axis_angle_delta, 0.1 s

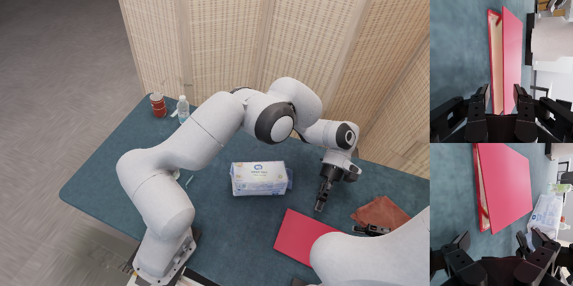R 265 -320 57, 3 84 -54, 0 54 84, 85. L 323 -182 50, -88 3 -48, -48 3 88, 35. Camera -196 -14 892, 57 28 -77, 44 -90 0

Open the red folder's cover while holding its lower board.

right position: 0.0 -0.1 0.1; rotation: 0.40 0.71 -0.58 1.3; gripper: 8.5
left position: -0.2 -0.5 -0.3; rotation: 0.59 0.81 0.02 1.0
